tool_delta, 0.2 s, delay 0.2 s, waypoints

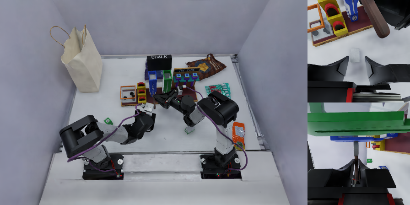R 8 816 501, -78 0 62, 0 100 -1, 12. L -43 908 410, 23 50 83, 96 1 -27, 55. Camera 954, 0 87 49, 100 0 0

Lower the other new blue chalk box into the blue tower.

R500499500501500500488 L497495514500503496499
